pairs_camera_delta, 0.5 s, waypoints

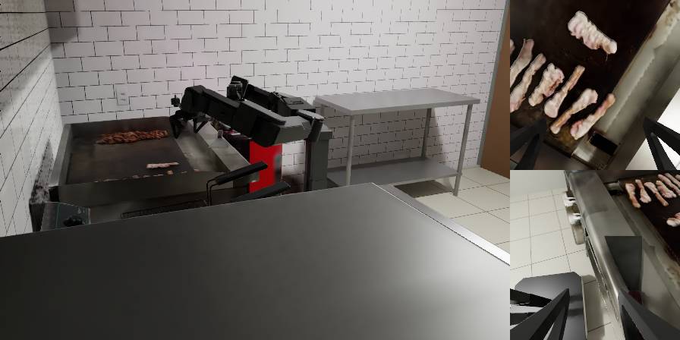R -95 -242 2080, 2 84 -55, -100 1 -3, 49. L -266 -144 1731, -29 79 54, 63 -27 73, 99. Base. Camera 995, 0 -94 -34

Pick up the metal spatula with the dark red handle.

R: position x=+0 y=+0 z=+0 grip=+1 | L: position x=+0 y=+0 z=+0 rotation rx=+0.0 ry=+0.1 rz=+0.0 grip=-1 | base forward=+25 left=-3 turn_left=-0.4
